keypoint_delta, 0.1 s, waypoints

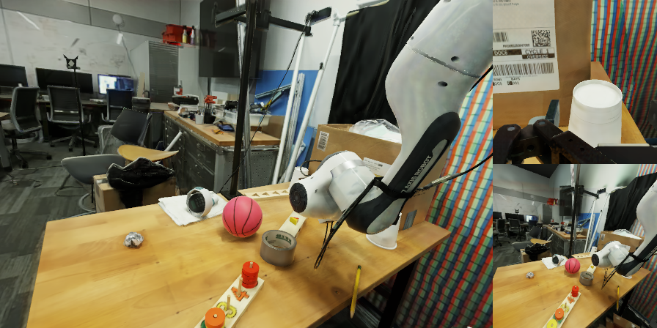R 434 295 638, 87 22 44, 45 0 -89, 83. Camera 418, 3 30 95, 99 -10 0

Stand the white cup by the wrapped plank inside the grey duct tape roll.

R527529515503500493497500500
